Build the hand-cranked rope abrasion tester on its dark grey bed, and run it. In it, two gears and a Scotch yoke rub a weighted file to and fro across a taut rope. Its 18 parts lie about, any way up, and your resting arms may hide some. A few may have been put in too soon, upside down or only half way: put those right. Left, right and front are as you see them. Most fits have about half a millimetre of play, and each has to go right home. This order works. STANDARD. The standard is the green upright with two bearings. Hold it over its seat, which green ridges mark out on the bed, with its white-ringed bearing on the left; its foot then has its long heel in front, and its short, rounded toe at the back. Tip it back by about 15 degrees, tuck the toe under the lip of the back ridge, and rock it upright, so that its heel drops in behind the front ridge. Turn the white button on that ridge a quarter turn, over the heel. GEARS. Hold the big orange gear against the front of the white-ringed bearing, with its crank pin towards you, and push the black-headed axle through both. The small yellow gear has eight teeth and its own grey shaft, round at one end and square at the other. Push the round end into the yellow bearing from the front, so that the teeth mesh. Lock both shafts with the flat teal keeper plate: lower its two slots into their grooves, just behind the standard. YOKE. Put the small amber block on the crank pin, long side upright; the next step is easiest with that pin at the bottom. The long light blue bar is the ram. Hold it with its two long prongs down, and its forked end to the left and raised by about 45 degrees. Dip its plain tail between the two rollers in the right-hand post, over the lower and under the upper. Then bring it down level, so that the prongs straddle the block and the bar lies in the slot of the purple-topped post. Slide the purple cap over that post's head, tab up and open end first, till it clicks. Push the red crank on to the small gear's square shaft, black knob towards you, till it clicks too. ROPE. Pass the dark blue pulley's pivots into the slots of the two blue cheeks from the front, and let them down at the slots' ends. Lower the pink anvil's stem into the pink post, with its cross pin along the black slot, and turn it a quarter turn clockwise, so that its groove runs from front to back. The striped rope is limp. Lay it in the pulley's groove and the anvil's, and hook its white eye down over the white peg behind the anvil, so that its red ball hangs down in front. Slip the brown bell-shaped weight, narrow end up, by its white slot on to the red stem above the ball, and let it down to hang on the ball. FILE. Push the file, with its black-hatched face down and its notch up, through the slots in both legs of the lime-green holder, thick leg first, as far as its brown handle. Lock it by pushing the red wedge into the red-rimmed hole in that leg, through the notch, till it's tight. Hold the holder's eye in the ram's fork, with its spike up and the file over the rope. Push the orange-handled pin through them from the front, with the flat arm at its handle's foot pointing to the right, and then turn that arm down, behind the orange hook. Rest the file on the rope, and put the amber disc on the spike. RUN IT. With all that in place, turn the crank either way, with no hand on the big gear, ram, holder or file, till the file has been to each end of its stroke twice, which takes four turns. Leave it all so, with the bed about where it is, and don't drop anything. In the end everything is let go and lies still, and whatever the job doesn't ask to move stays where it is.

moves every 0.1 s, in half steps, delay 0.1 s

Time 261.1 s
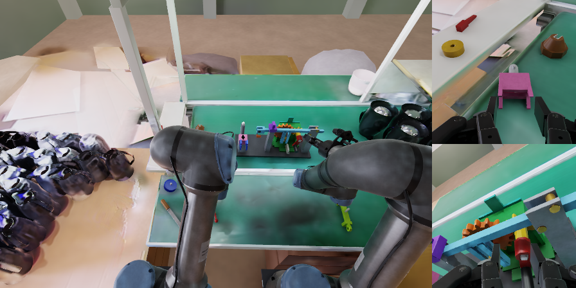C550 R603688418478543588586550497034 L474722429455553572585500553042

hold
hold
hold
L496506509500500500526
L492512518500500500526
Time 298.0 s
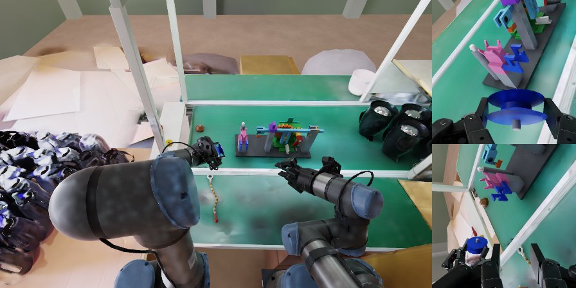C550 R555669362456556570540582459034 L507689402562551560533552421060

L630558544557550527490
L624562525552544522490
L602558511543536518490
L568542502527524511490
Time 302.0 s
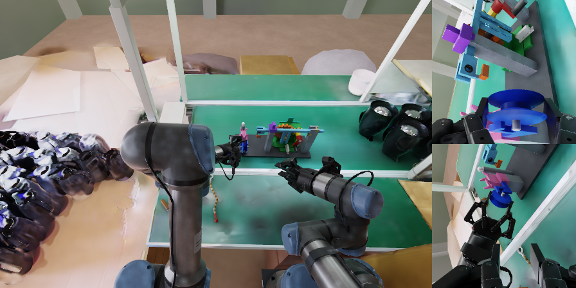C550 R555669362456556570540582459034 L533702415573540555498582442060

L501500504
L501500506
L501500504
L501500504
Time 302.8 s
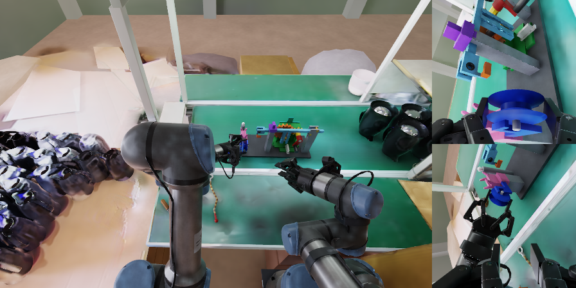C550 R555669362456556570540582459034 L533702417573540555498582442060

L501500506
L500500500
L500500500
hold
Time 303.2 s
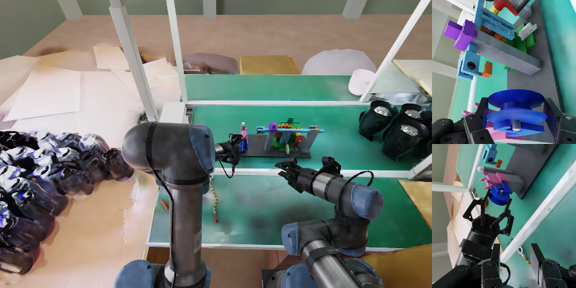C550 R555669362456556570540582459034 L533702417574540555498582443060

hold
L498498500
L498498498
hold
L497498496
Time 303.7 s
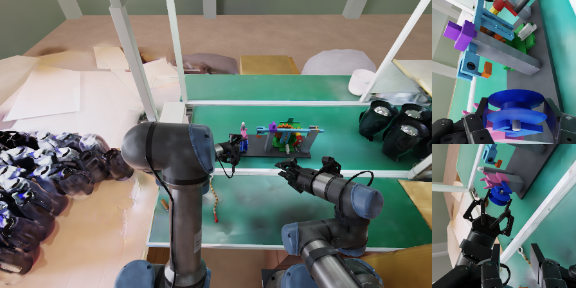C550 R555669362456556570540582459034 L533702417574540555498582442060

L499496496
L499496494
L499496494
L499498496
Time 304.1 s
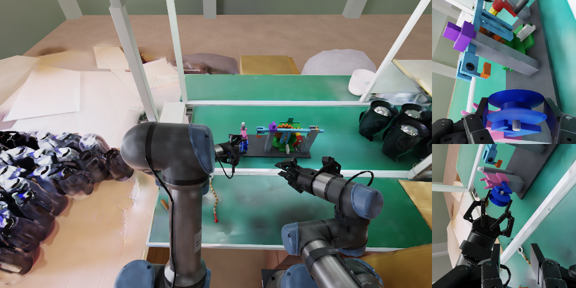C550 R555669362456556570540582459034 L532702416574540554498582442060

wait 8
L498496502
L499496504
L499496506
L499498506
L499498506
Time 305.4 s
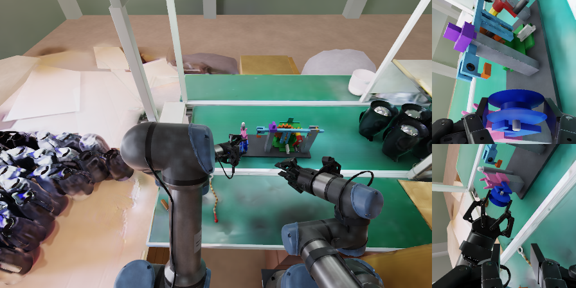C550 R555669362456556570540582459034 L533701417574540555498582442060

L499500506
L500500508
L499500506
L499502506
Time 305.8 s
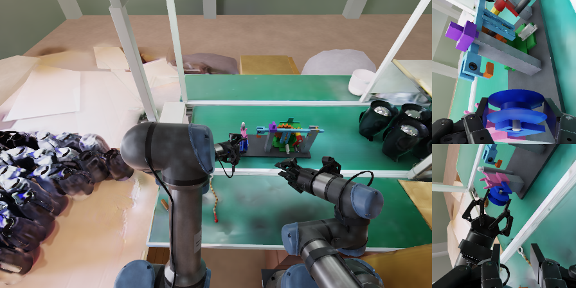C550 R555669362456556570540582459034 L533701418574540555498582442060

L499502506
L499502506
L500500500
L500500500
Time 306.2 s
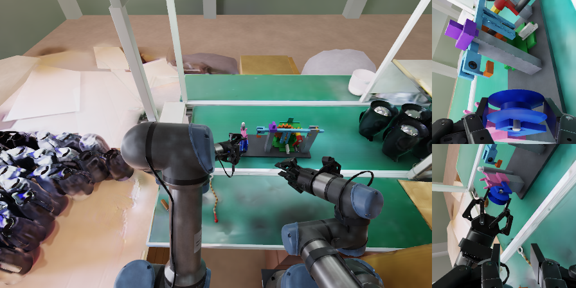C550 R555669362456556570540582459034 L533701418573540555498582442060

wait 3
L500500502
L501500504
L501500506
L501500506
L501500504
L501500504
L501500506
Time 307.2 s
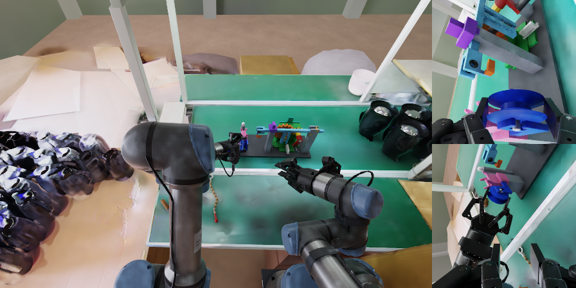C550 R555669362456556570540582459034 L533701419573540555498582442060

L501500506
L501502504
hold
L500504500
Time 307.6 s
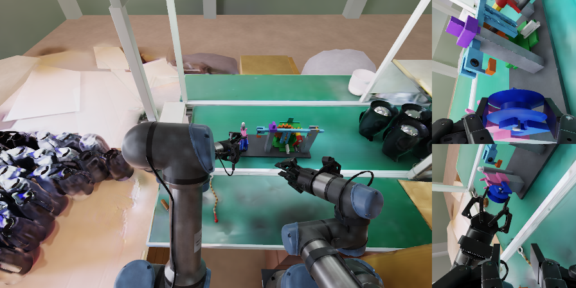C550 R555669362456556570540582459034 L533701420573540555498582443060

L500506500
L500508500
L500508500
L500506500
L500506500
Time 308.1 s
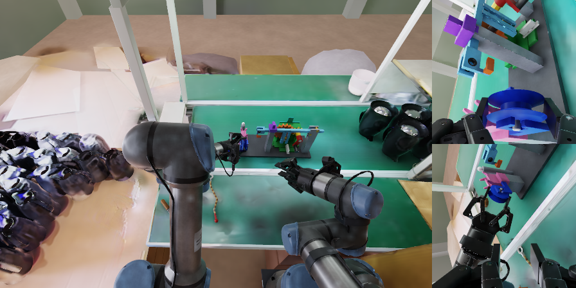C550 R555669362456556570540582459034 L533702420573540555498582443060

L500506500
L500508500
L500506500
L500504500
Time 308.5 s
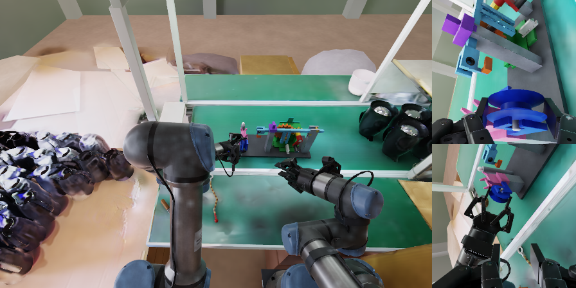C550 R555669362456556570540582459034 L533703420573540555498582443060

hold
hold
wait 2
L500502500500502500522
L500502500500502500522
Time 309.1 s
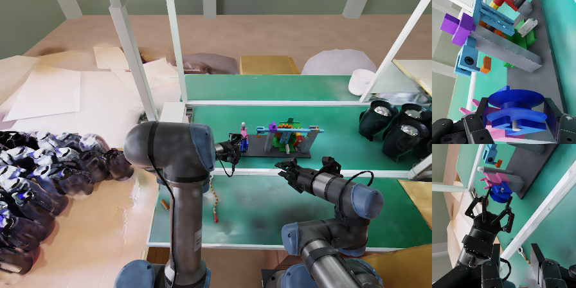C550 R555669362456556570540582459034 L533703420574540555498582442060

L500500500500502498522
L500500500500500498516
hold
hold
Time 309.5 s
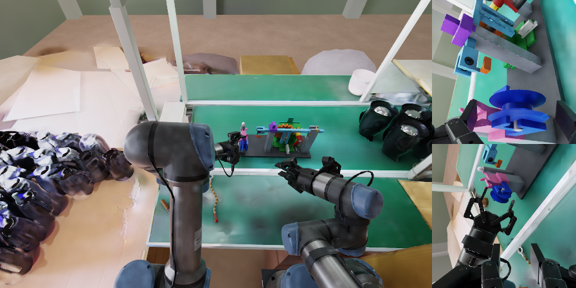C550 R555669362456556570540582459034 L533704420574540554498582442082

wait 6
L490496492
L483490485
L476486485
L478484484
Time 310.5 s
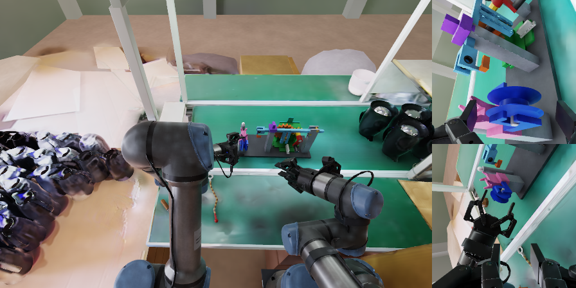C550 R555669362456556570540582459034 L530703418574540554499582442082

L476484485
L476484481
L476482483
L483488487
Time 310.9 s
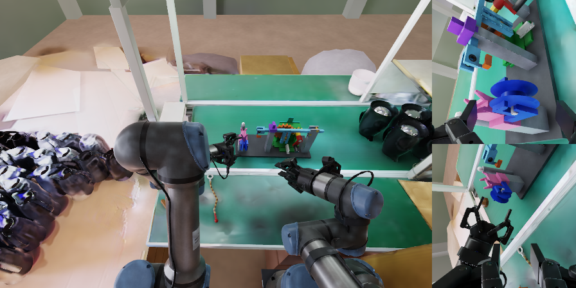C550 R555669362456556570540582459034 L526700415574540554499582442082

L481480490
L481472486
L476444483
L478428484
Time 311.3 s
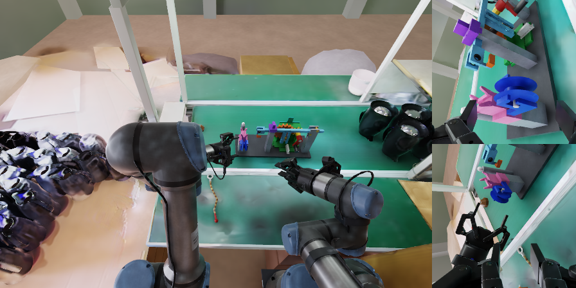C550 R555669362456556570540582459034 L523696413574540554499581442082

L486444491
L493474495
hold
hold
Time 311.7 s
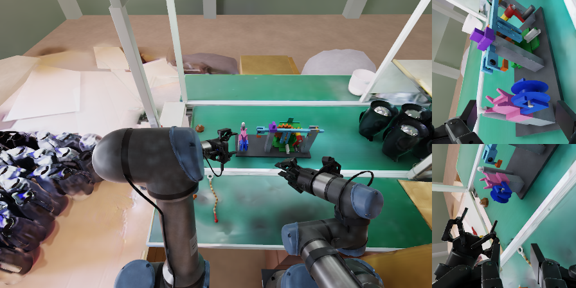C550 R555669362456556570540582459034 L521690412574540554498582442082

hold
L498500502500500502500
L495508507500500508500
L491518514499500515500
L488528521499502523500
L485536524500504529500
L481544524500506537500
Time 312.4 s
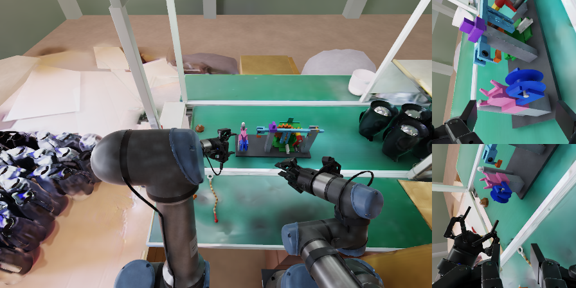C550 R555669362456556570540582459034 L519694415569549553488580441082

L475552519498508541500
L472556514496514548500
L468560503492520551500
L464558493491526555500
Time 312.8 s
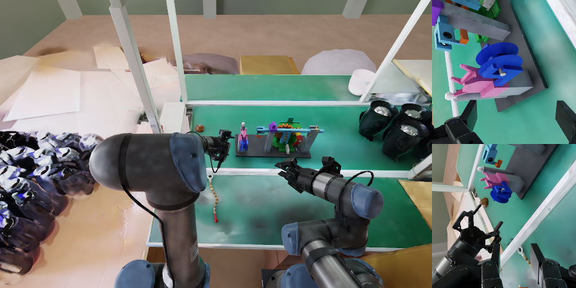C550 R555669362456556570540582459034 L514704417556569546461571441082

L459554480489530555500
L455548469487536556500
L452540457485540554500
L449532449482546551500
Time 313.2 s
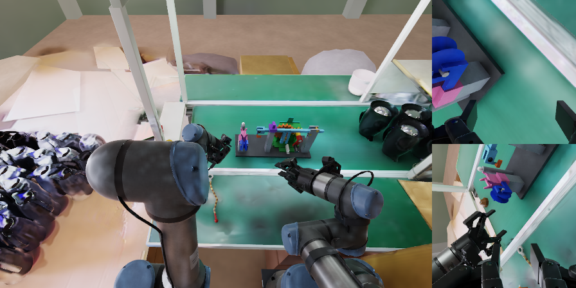C550 R555669362456556570540582459034 L505714412537588529429547448082

L449520443481548547500
L449510441478548543500
L452502438480546539500
L454494444481544535500
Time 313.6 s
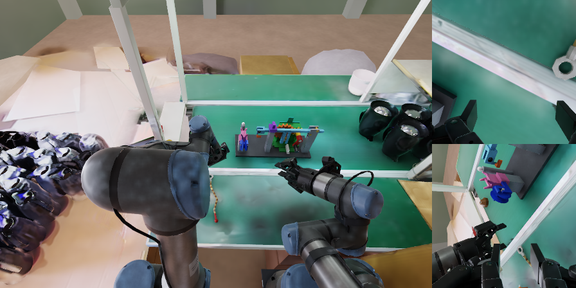C550 R555669362456556570540582459034 L496717401516598509407518469082

L461490449481540528500
L467486458484532522500
L475488466487524515500
L484490481492514510500
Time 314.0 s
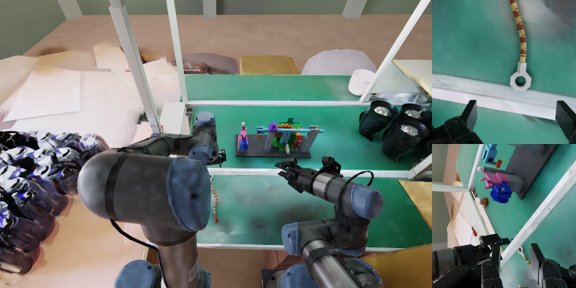C550 R555669362456556570540582459034 L489716392501600496401501490082

L494494493497508505500
hold
hold
hold
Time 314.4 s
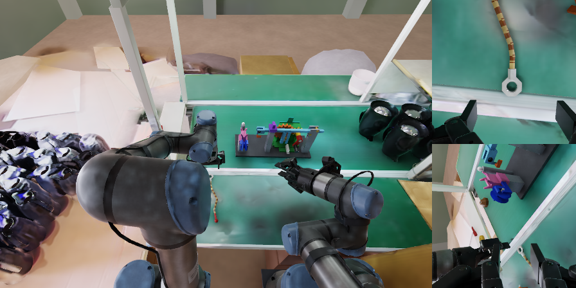C550 R555669362456556570540582459034 L489715392500600495400499492082

hold
L502512500502500500470
L502524498502500500470
L502534498504500501471
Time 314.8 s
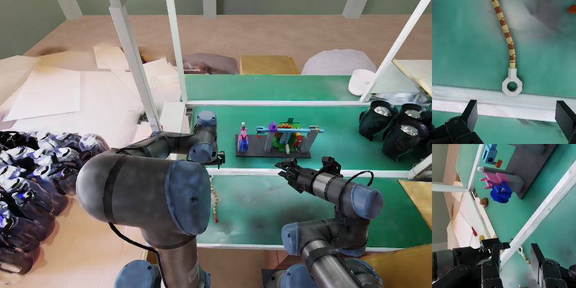C550 R555669362456556570540582459034 L489717392500600496400500492058

L503536495502500502488
L503536495504502501500
L501534496
L500534498
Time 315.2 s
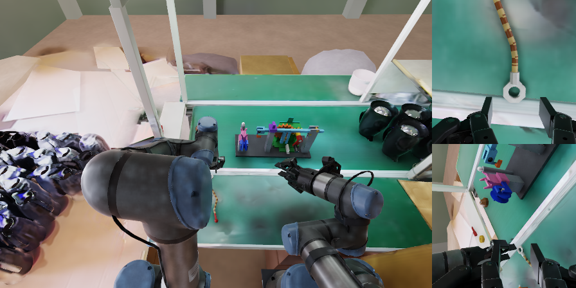C550 R555669362456556570540582459034 L489723391500600499400499493052

L500534498
L500532498
L500530498
L500526498
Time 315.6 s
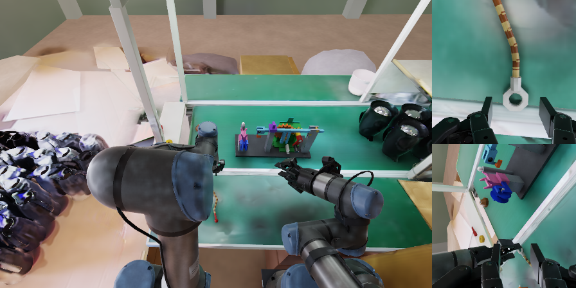C550 R555669362456556570540582459034 L489727391500600499400499493052

L500522498
L500514498500500500460
L500508500500500500460
L500504500500500500460
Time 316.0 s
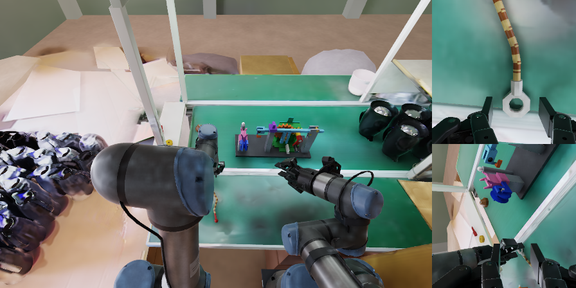C550 R555669362456556570540582459034 L489730391500600499400499493034

L500502500500500500466
L500502500500500500470
L500502500500500500470
L500502498498500500470
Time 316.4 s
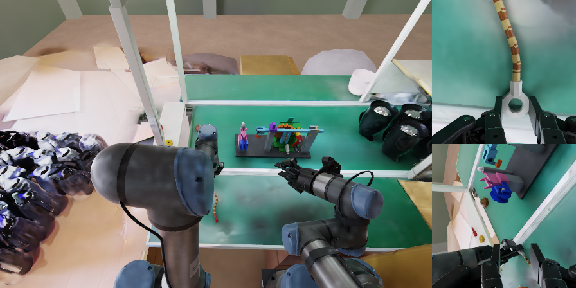C550 R555669362456556570540582459034 L489730391500600499400499493030

hold
hold
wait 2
L500486498
L500470498
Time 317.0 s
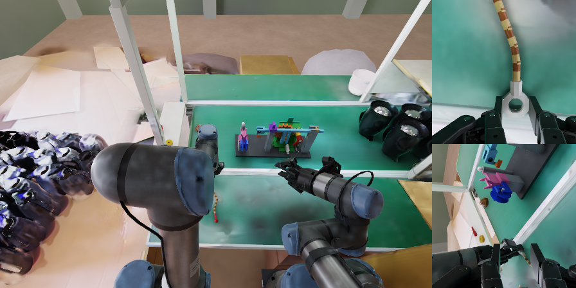C550 R555669362456556570540582459034 L489730391499600498400499493030

L500456500
L501452504
L501468504
L501482504
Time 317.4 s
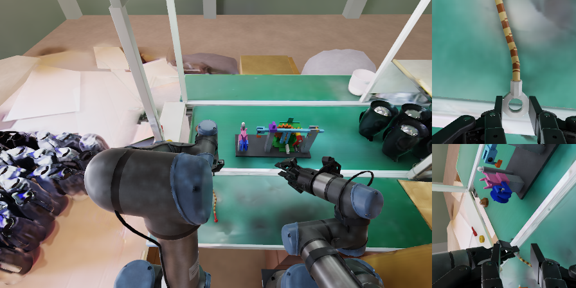C550 R555669362456556570540582459034 L489723391499600498400499493030

L500496502
L500496502
hold
hold
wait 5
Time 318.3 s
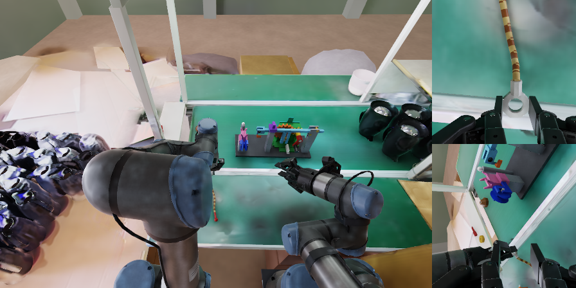C550 R555669362456556570540582459034 L489722391499600498400499493030

L501478485
L503456473
L504440460
L504442460
L506444460
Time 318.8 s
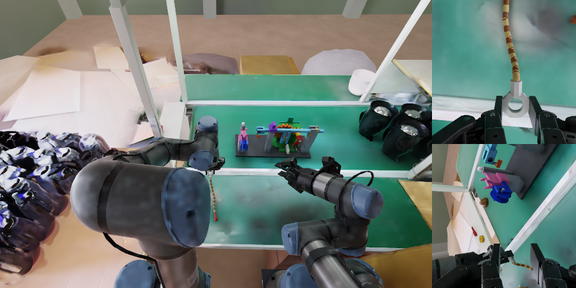C550 R555669362456556570540582459034 L490713386499600498400499493030

L506444460
L506444460
L504442460
L504442460
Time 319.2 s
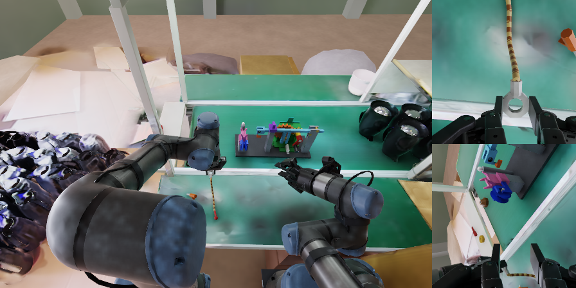C550 R555669362456556570540582459034 L491701378499600498400499493030

L504440462
L504442462
L505442464
L504442462
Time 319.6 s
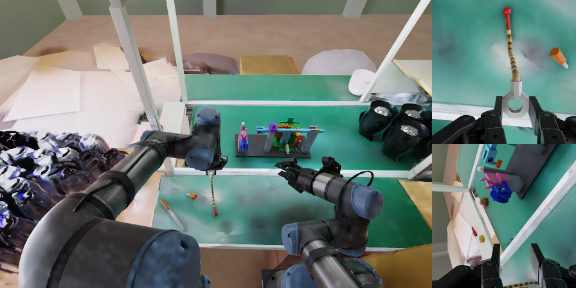C550 R555669362456556570540582459034 L492692372499600498400499493030

L505440464
L506440462
L506440462
L506442462
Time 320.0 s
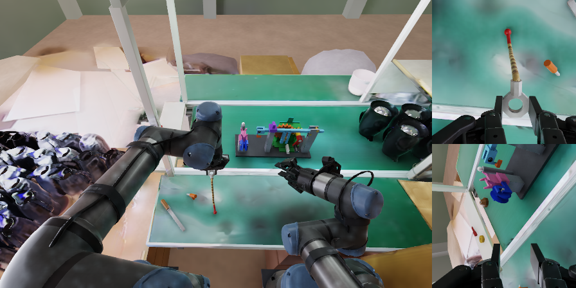C550 R555669362456556570540582459034 L493680364499600498400499493030

L504442462
L505440464
L505438464
L509444474
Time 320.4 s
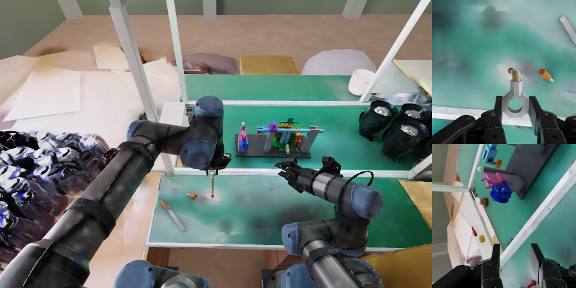C550 R555669362456556570540582459034 L494669358499600498400499493030

L511450483
L515462505
L517468521
L517486531500502500490
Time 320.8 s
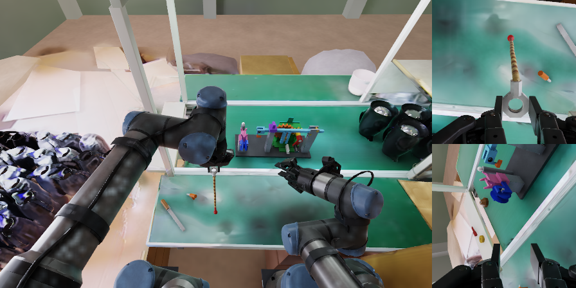C550 R555669362456556570540582459034 L496662358499600499400499493030

L515496532
L512504530
L513502532
L513502532
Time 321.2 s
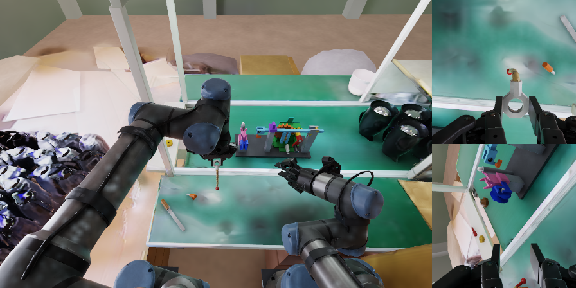C550 R555669362456556570540582459034 L499661364499600499400499494030

L515502532500502500490
L512502526
L511502524
L512504526
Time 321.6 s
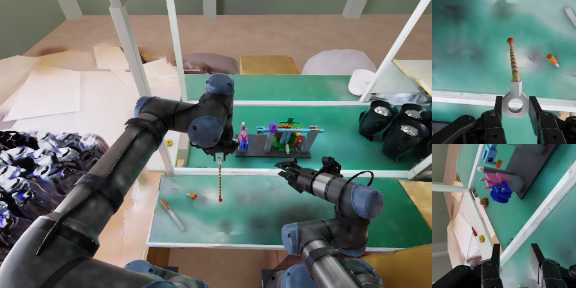C550 R555669362456556570540582459034 L501661369499600499400499495030

L515504532
L515506532500502500490
L513504532
L512506530
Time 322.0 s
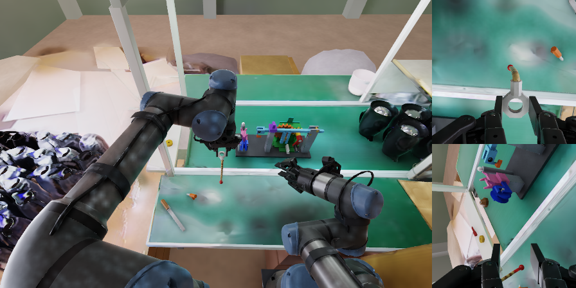C550 R555669362456556570540582459034 L503662374500600499400499495030

L513504532
L514506530
L514504530498502500490
L516504527
